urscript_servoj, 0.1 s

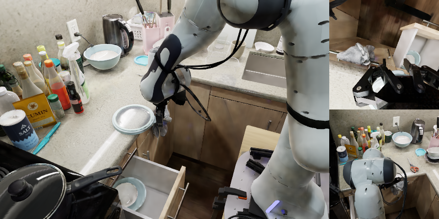R joints 0 22 -16 -135 13 156 -45, 481 -162 0, -1 -2 -100, -33 95 -2, 54. Camera 167 482 674, 32 -69 -65, -91 -42 0
servoj([-0.0079, 0.3782, -0.2781, -2.3580, 0.2276, 2.7256, -0.7844])
rq_move(99)

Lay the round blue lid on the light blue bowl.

servoj([-0.0225, 0.4101, -0.2470, -2.3059, 0.2634, 2.7039, -0.7815])
rq_move(101)
